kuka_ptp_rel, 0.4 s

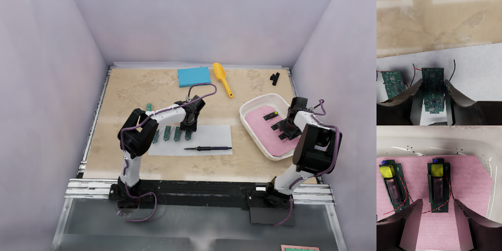R joints -16 97 57 -31 16 42, 315 -420 41, 21 -36 -91, -87 -49 -1, 47. L joints -39 115 78 -36 -12 -33, 326 64 26, 34 -2 -94, -6 -100 0, 28. Camera -163 24 977, 47 4 -88, 5 -100 -2

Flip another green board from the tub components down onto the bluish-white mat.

R: PTP_REL {A1 0.13, A2 1.19, A3 -0.41, A4 0.41, A5 0.25, A6 0.27}
R: GRIP(47.6)
L: GRIP(10.2)
